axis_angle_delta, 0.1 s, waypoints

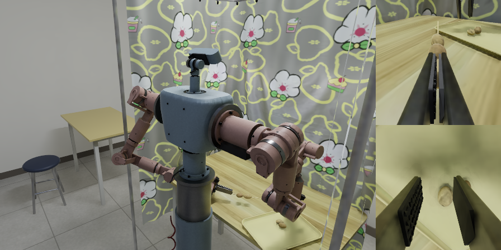R 355 -277 64, -13 -5 -99, -77 -62 14, 28. L 264 13 60, 56 -81 -19, -82 -57 0, 1. Camera -629 -745 834, 59 74 -33, 78 -62 0

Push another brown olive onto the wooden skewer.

right position: -1.2 -1.5 -3.5; rotation: 0.29 -0.05 0.95 1.0; gripper: 2.7
left position: 0.1 0.0 0.0; rotation: -0.18 -0.04 0.98 0.8; gripper: 0.0
